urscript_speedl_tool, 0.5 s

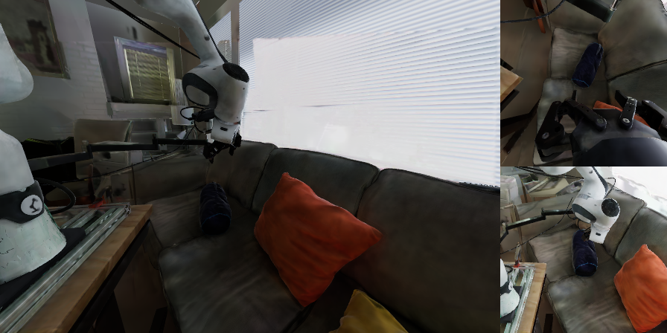R -114 171 666, -23 80 55, 76 -20 61, 88. Camera 797, 0 29 96, 100 -1 0

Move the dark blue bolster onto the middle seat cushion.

speedl(in_tool([-0.003, -0.028, 0.267, -0.24, 0.33, 0.60]), a=5)
rq_move(0)
